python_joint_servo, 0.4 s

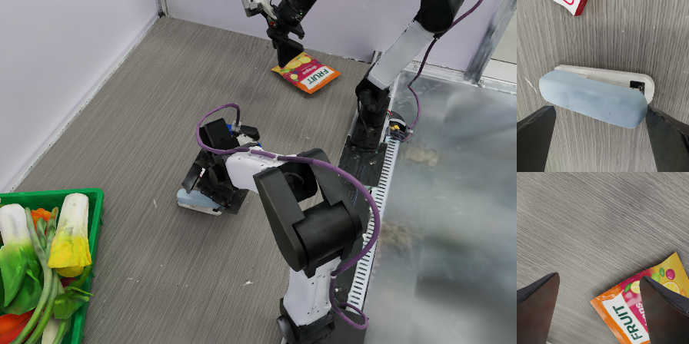R joints -11 70 60 -53 -22 -36, 267 -309 163, 47 29 -83, 52 -85 0, 69. L joints -41 93 51 -17 -1 52, 293 86 55, 39 -34 -85, -91 -1 -42, 75. Camera 4 561 868, 20 -57 -80, -94 -34 0
right.servo_j([-0.184, 1.217, 1.040, -0.933, -0.386, -0.633])
right.gripper.move(0.069)
left.servo_j([-0.719, 1.617, 0.895, -0.295, -0.012, 0.913])
left.gripper.move(0.075)

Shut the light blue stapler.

left.servo_j([-0.769, 1.559, 0.846, -0.229, -0.076, 0.856])
left.gripper.move(0.076)
